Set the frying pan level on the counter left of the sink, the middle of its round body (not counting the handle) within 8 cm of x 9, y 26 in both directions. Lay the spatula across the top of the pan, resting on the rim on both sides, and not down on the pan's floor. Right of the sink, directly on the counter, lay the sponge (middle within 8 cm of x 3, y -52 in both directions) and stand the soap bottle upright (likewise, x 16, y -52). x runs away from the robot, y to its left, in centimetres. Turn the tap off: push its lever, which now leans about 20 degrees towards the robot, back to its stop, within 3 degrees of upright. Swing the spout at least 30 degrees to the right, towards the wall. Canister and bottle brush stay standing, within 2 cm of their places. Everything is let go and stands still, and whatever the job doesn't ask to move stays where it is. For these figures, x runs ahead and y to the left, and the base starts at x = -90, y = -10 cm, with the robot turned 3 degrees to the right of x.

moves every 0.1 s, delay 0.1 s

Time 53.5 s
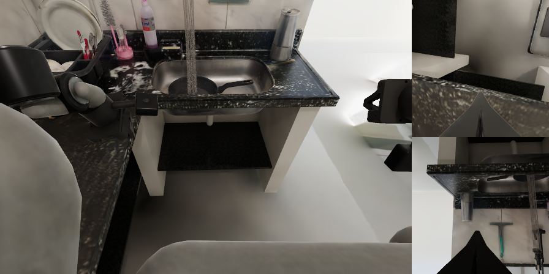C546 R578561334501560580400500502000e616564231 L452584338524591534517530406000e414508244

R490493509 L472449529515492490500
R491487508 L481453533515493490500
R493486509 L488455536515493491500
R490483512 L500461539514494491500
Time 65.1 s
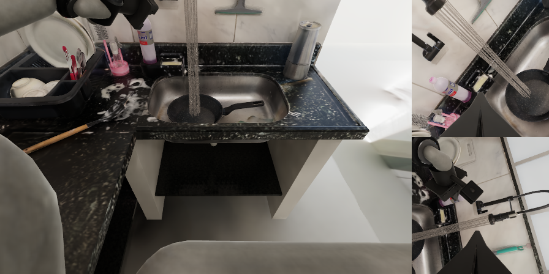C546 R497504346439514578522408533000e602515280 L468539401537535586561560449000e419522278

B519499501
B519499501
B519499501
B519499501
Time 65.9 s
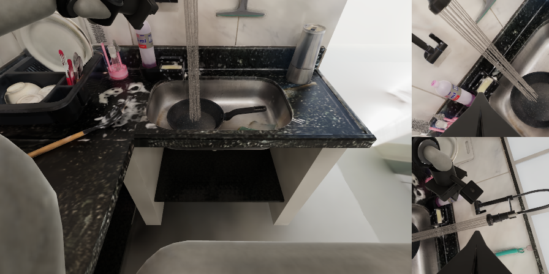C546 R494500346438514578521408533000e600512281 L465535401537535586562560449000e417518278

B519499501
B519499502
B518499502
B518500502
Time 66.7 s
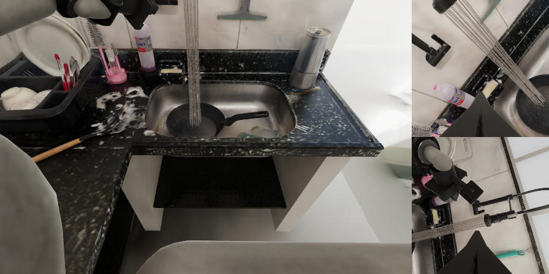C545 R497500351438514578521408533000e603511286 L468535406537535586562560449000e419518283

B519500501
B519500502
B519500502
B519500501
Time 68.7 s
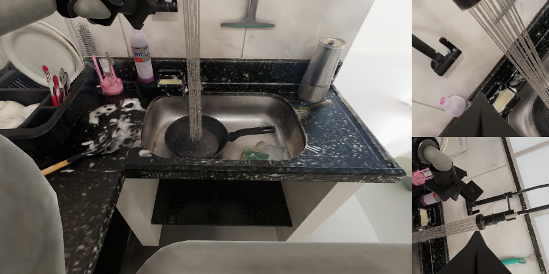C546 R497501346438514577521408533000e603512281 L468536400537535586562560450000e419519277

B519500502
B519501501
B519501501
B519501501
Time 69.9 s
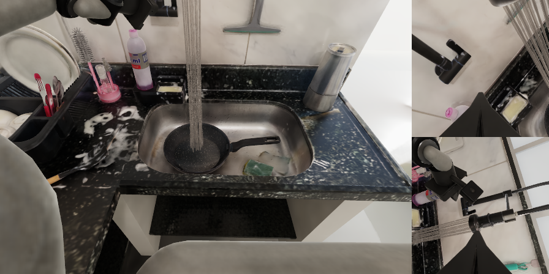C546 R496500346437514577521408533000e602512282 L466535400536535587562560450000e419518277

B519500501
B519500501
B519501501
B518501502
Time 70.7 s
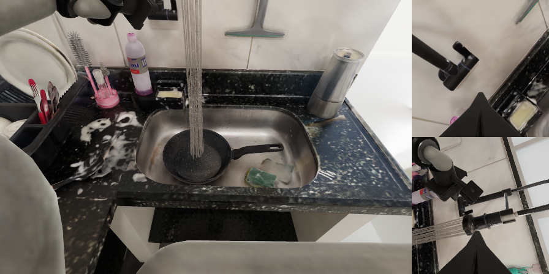C546 R500500346438514577521408533000e605512281 L470535401537535586562560449000e422518278

B519500501
B519500501
B519501501
B519501502
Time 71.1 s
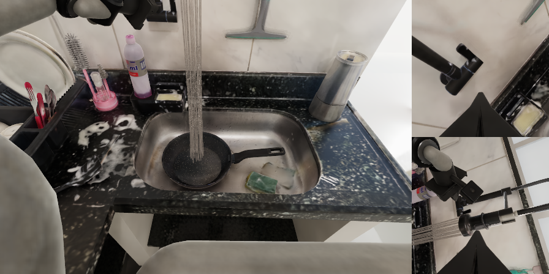C546 R496500347437514577521408533000e603512283 L466536401536535587562560450000e419519278

B519501502
B519501502
B519500501
B519500501
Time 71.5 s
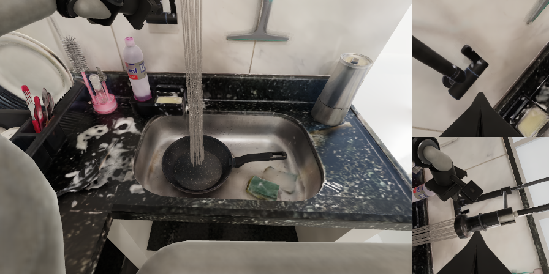C546 R498503350437514577521408533000e605515286 L468539404536535587562560450000e422522281

B519500501
B519500501
B519501501
B519501501
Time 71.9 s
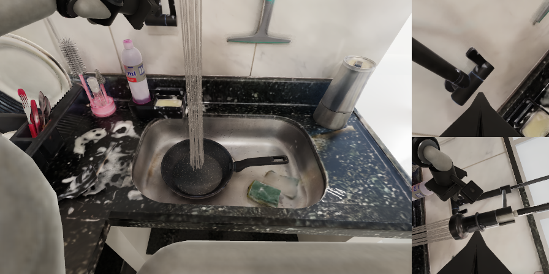C546 R497502348438514577521408533000e603513283 L467537402536535587562560450000e420520278

B514501501
B509501501
hold
hold
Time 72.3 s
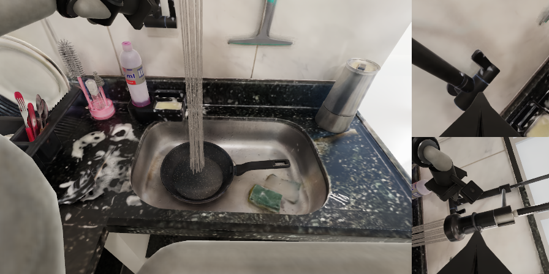C546 R495502344437514577521408533000e600514280 L465538398536535587562560450000e418521275

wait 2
R494502506
R488503513
R481505522
R476504525e478494516
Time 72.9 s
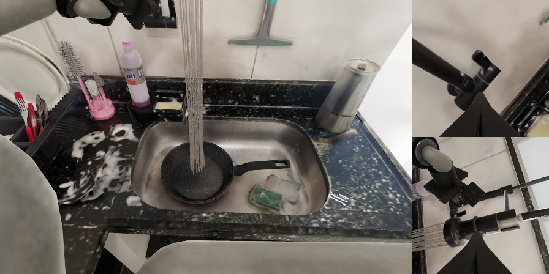C546 R491504349438513577521408533000e597515284 L465538398536535587562560450000e418521275

R473506525500498500500e476494516
R473501523
R477500522
R479505520
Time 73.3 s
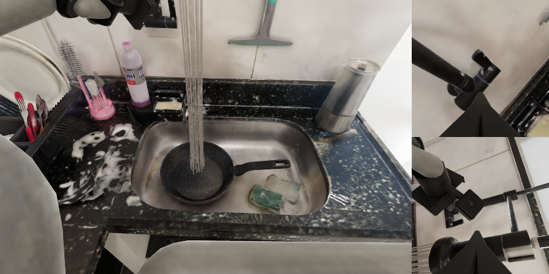C546 R482506360437513577522408533000e589515290 L465538398536535587562560450000e418521275

R492503514
R504501509
R512500510
R515501512
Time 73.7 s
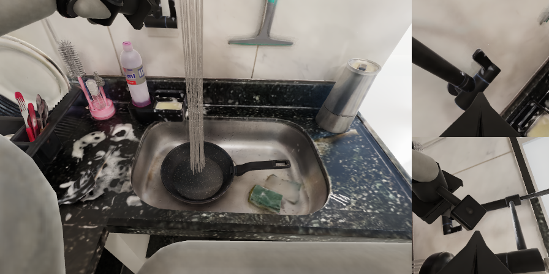C546 R481507364436513576521408533000e587516292 L465538398536535587562560450000e418521275

R521501517 L506501504
R526501520 L513503508500501499500
R533501529 L517503511500502499500
R534502532 L517504511500502500500
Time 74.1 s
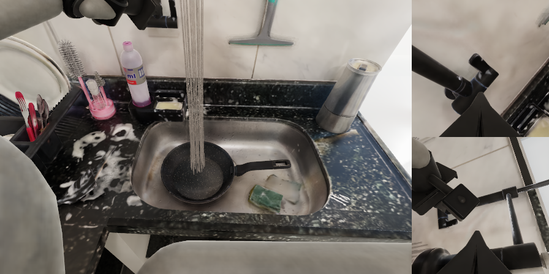C546 R489506371435513575520408533000e591517290 L469538400538534586562560449000e419522277

R532503534 L509504507
R529503535 L503502503
R526503537
R524503536
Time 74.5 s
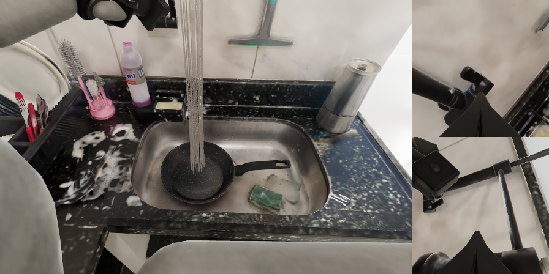C546 R501506385437513576521408533000e593519290 L471539402538534586561560449000e420523280

R517503533
R512503531
R513500502
R517498473
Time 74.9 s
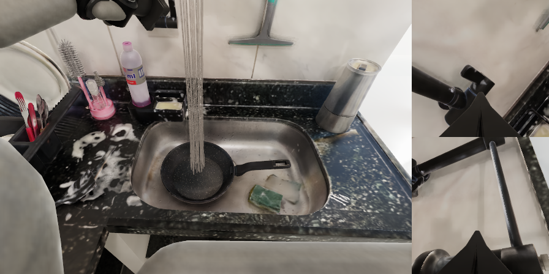C546 R507507395437513576521408533000e593520290 L471539402538535586561560448000e420523280

R521495461
R526493464
R518496480
R508497495
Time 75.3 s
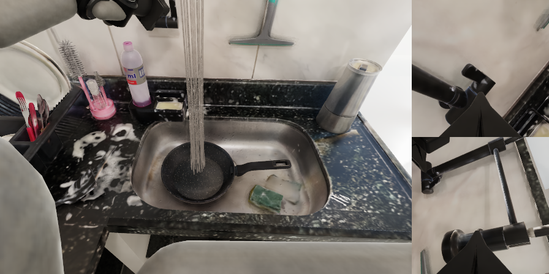C546 R514505381436514576520408534000e601518281 L471539402538535586561560448000e420523280

R502499501
hold
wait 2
R506513495496500499500 L504499514
R512527489492500498500 L507499529
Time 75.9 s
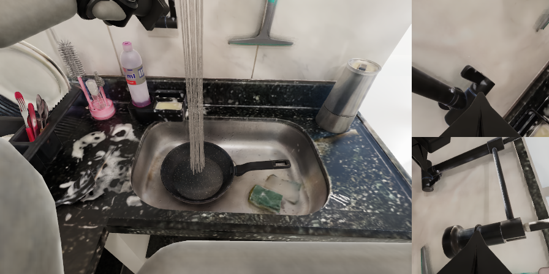C546 R515506380437515576520408535000e603517278 L470539404537535586561560449000e422524282

R518545482487500495500 L510500528
R521559479483501494500 L513500520
R524562477481501493500 L508499512
R524560476482501493500 L504498507
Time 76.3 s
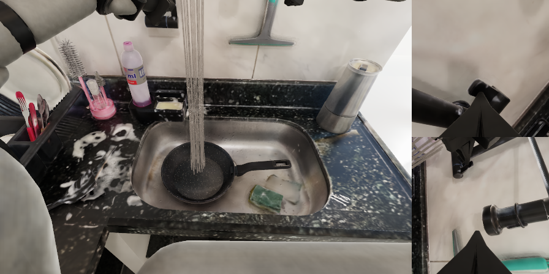C546 R523525372439534572515416552000e607516270 L473540414538535586561560448000e427527289

R524558477483501494540 L503498504
R522560476482500494540 L502497504
R521560478482500494540 L502497505
R518560479482500494533 L502497505
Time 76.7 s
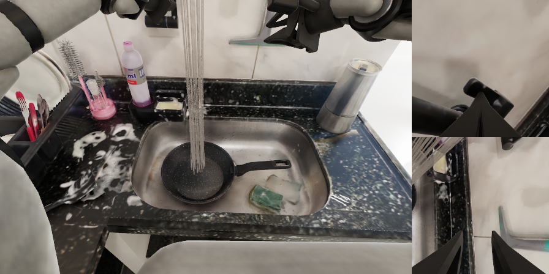C546 R532548364444555563510429570043e611516263 L473540415537536586561560448000e428528291

R515561481483500494520 L502497503
R514562484483500494509 L502497501
R511562487483500494500 L497497485
R511563491484500494500 L493497469
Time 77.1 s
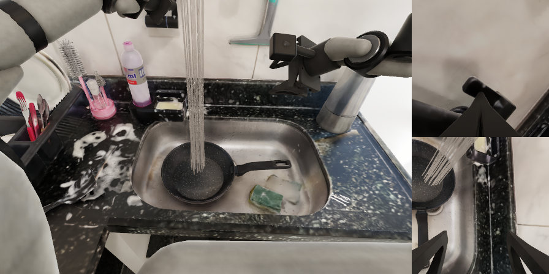C546 R538572358450572548506447585062e611520263 L474540414539535585561559448000e427526288

R507564493484500495500 L482502453499500501500
R505566495484500495500 L470507446496498502500
R501566498484499495500 L459517448491496503500
R498566499484499495500 L453522454487496505500
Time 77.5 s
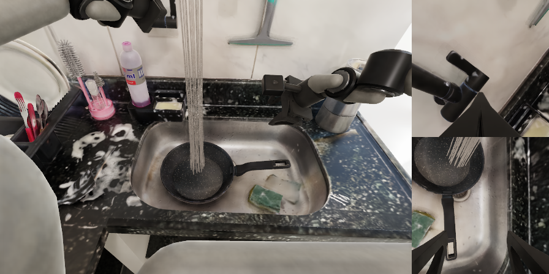C546 R542598357456584532504466594062e610529271 L466543395538541583560558444000e418521274

R497566499484499496500 L453526455484496506500
R496566499485499496500 L455524454484496505500
R497567500485500495500 L457525453484497505500
R496567498484499496500 L456526453484496505500
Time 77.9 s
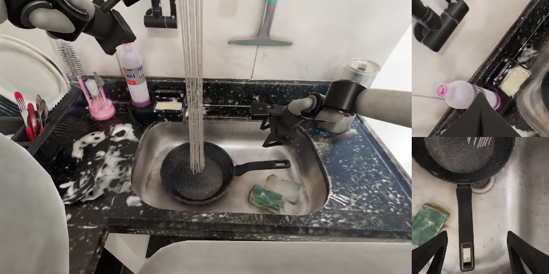C546 R543624360462591515503485599062e604542282 L448555377530562572558548434000e413513258

R494554497487499497500 L458526453485496505540
R494541498490499498500 L460526453486497505540
R494520499495498499500 L460528453487497505540
R496504500 L461529452487497505527
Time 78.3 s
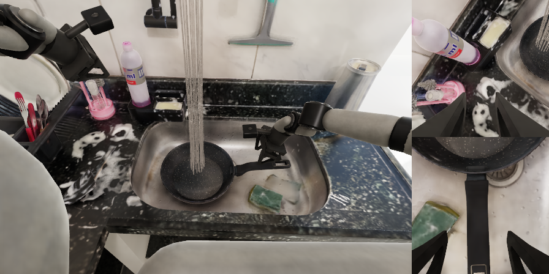C546 R542642359466594502503499600062e597552288 L431566358523578558558537428043e413508244

R498499499 L463529451488498504514
L465529452489498503505
L464532451488498503500
L466534450488498504500
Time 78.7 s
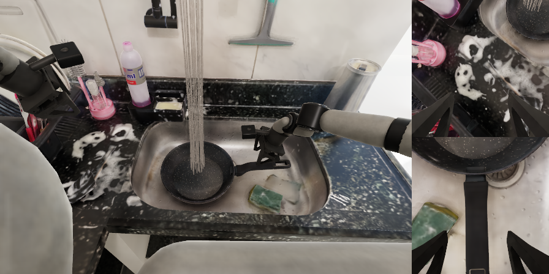C546 R542642359466594502503499600062e597553289 L416578340516588545558528424056e415505234

L466533450489498504500
L466533450488498503500
L466532450488497503500
L464532450488497503500
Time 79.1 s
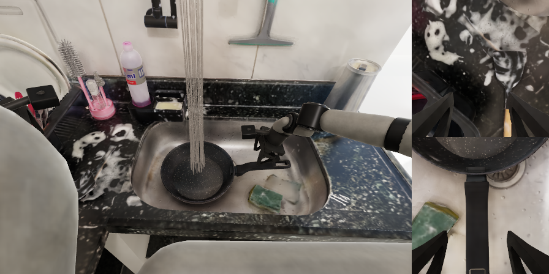C546 R542642359466594502502499600062e597553289 L403591321510595530558519421056e417504229

L465533449488497503500
L464533449489497503500
L470537455490498503500
L474541460491498503500
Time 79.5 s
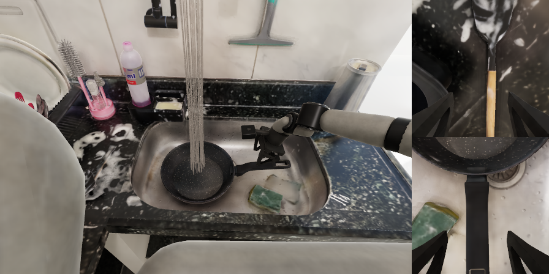C546 R542642359466594502502499600062e597553289 L388605302504599515561510421056e417504229

L488540478495499501500
L499539493
L505523502
L505510500
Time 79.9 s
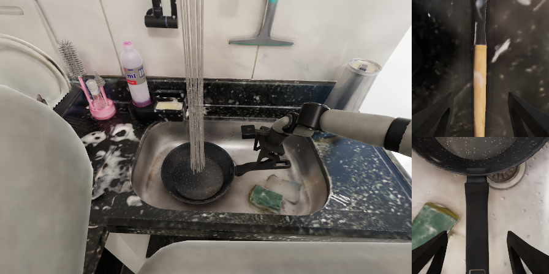C546 R542642359466594502502499600062e597553289 L384619297502599510561506421056e415507234

L502501500
hold
hold
R496513500
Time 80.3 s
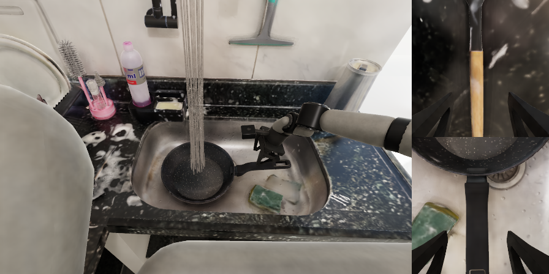C546 R542642359466594502502499600062e596554289 L385619297503599510561506421056e414508235

R491527500
R485546498 L500514499500499500489
R482556497499499501500 L498529499500499500489
R481550497 L501536499499500499494
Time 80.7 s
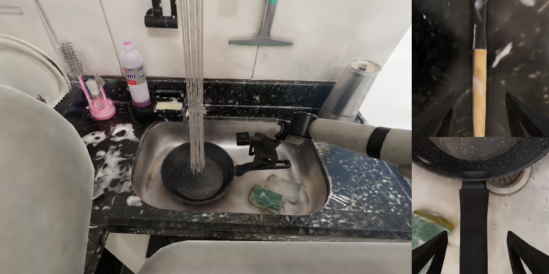C546 R538656359466594500500500600062e591561291 L382623297501599511562509422044e414510237

R483539499 L507535501
R489520501501501500460 L505519502500501499460
R496506502501501500460 L503507500500501499460
R500502500501501500460 L502501500500500499471
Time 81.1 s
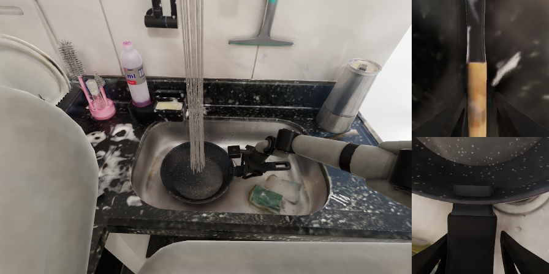C546 R533666359466594500500500600037e585569293 L384631297503599511561507421019e411514242

R500502500500501500464 L500501499500500500481
R501502501500501500464 L500501499500500500482
R501501500501501500464 L501501499500500500482
R499488496
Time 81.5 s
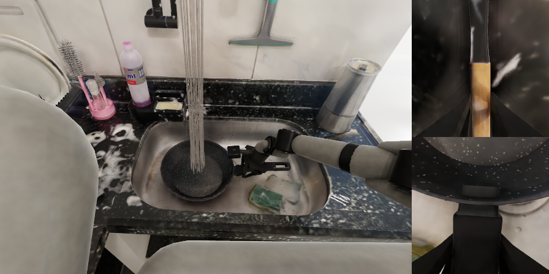C546 R533666359466594500500500600037e586568292 L384631297503599511561507421019e411514242

R500476491500502500490
R499464482500504501490 L501484499
R497452485502505501490 L501468499
R496444490503504501490 L503451507499497500490
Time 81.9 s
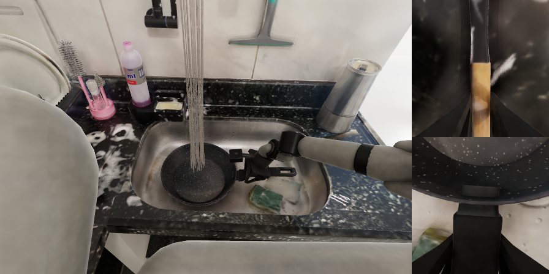C546 R534657349467595500506502600037e593562289 L386627296505599510561505421019e413512239

R497444492503503501490 L505443514500495501490
R498443497503502501490 L522450533500490501490
R498440500503501501490 L534462543499484500490
R498437502503501501490 L547473550499484498490
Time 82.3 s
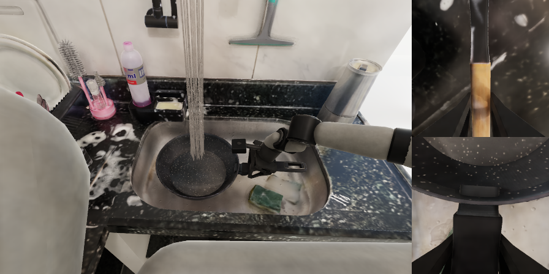C546 R534638344468595502510502599037e600550285 L391609303501600507575504434019e415508235

R497436502503500501490 L551476552499485498490
R497445503 L549475553499484499490
R496454504502500502490 L549474554499484499490
R497473503 L540478544499487499490
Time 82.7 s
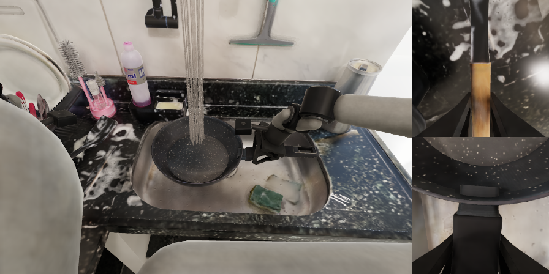C546 R534620344467594504512500599037e603540283 L411601322502600503589500455019e412513248

R497485503 L531482535499490499490
R496491502 L516490518499495500490
R496491502 L505493509
R496491502 L501495503
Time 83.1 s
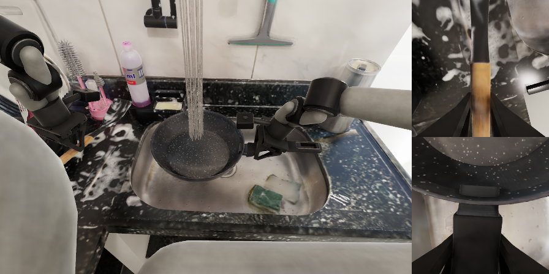C546 R534618344467594504512500599037e604538282 L420598331503600501593498462019e412517259

R495491502 L499495502
R496492503 L499495502
R496494503 L499495503
R497497501 L499496502
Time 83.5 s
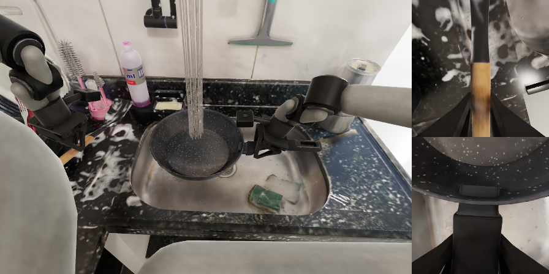C546 R534616344466594505512499599037e604538282 L419598330503600501593498462019e412517259

R498499499 L500496502
L500497502
L500499501
hold
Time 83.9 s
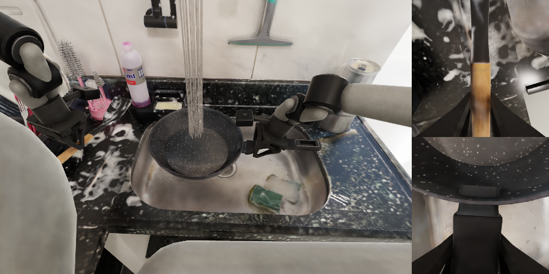C546 R533616344466594505511499599037e603538283 L419597331502600502593498462019e412517259

hold
R485500497
R470500494
R450500491501498500490
R439501488
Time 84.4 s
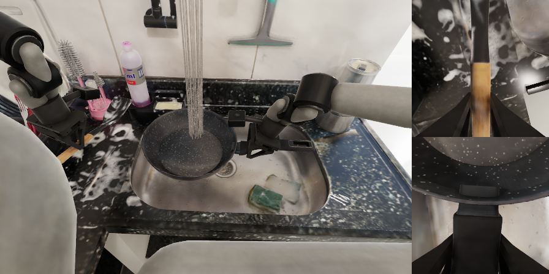C546 R523616343467594504511499599037e598541288 L419597331502600502593498462019e412517259

R436502486
R436503486500498501490
R438503489
R439502490500499501490
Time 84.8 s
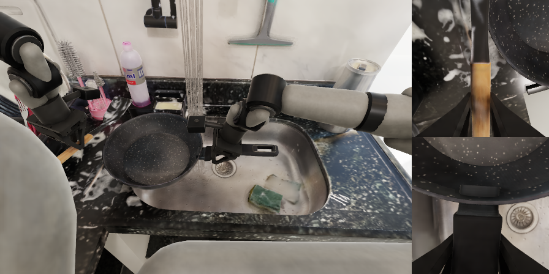C546 R498616337467594503509500600037e584550298 L419597331502600502593498462019e412517259

R437501489
R436501488501498501490
R440504488
R446508488
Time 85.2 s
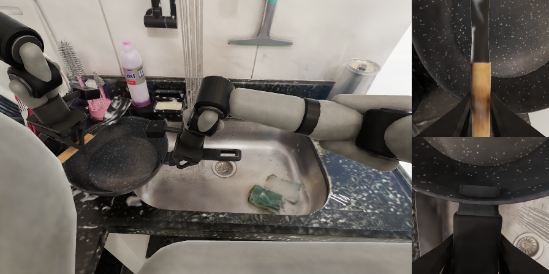C546 R474617333465594502507500600037e565558304 L419597331502600502593499462019e412517259

R462516491
R475521495e475506500
R488522499e487502499
R496519501
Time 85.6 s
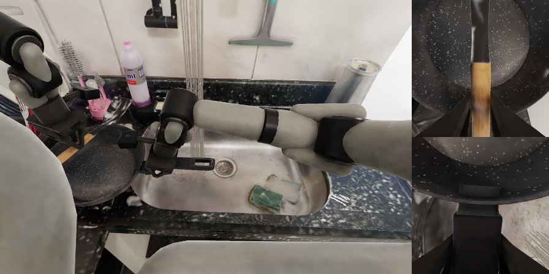C546 R463624330466594502506500600037e554561305 L419597331502600502593499463019e412517259

R498509502501500500526
R499506500501500500526
R501506499501500499524
R506509500500501497506
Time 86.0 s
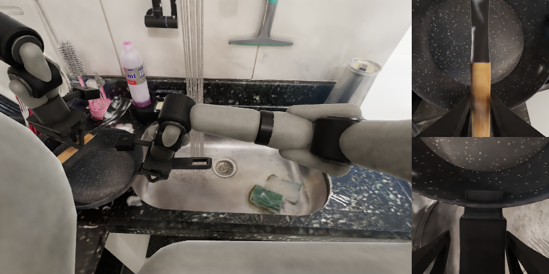C546 R460624330463593502506500600062e553561305 L419597331502600502593499462019e412517259

R508510500500501497500
R507509500
R506508501
R511492500
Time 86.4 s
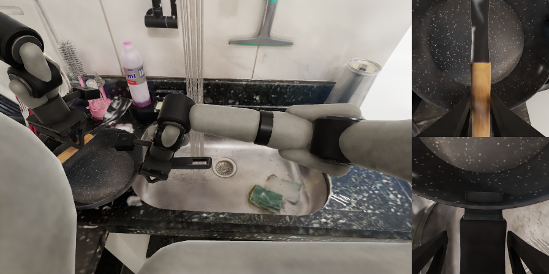C546 R461624331464593503506499600062e554561305 L419597331502600502593499462019e412517259

R515475499
R521456499
R525446501501501500500
R539459500500505498528
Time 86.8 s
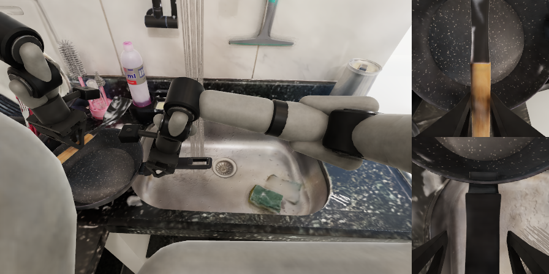C546 R468610330465594503507499600062e560557305 L419597331502600502593499462019e412517259

R552476500499508496528e538485496
R562493499498511495517e545491490
R567496502499512494500
R565499503499512495500
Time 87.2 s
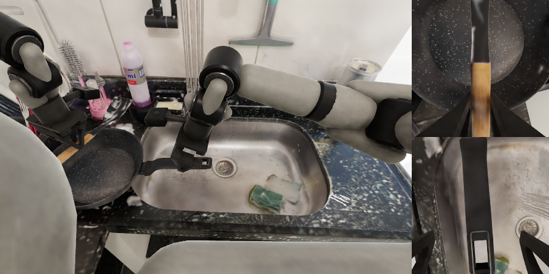C546 R491602331471595508520498598090e575553302 L419597331502600502593499462019e412517259

R564509498497511495500
R562518497496509495500e545479476
R560520499497509495500e542467475
R559524502498507494500
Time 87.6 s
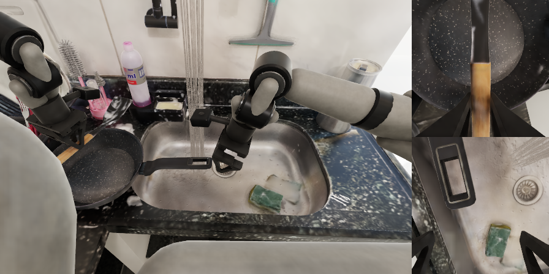C546 R516608330479598508534499594090e591551294 L419597331502600502593499462019e412517259

R555528503498506495500
R553536501497505495500
R552539502497505495500e515484482
R550542501497505495500e511490486
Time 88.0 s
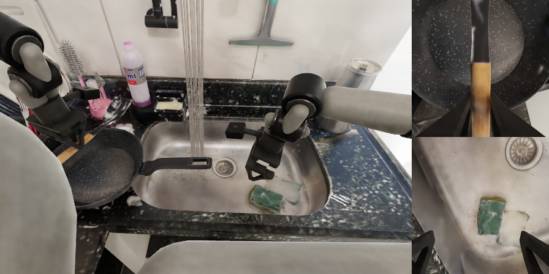C546 R537622331486599507540499592090e601544285 L419597331502600502593499462019e412517259

R549540503497504495500
R530545506499503498500
R517556499498502498500
R501554493497500500500
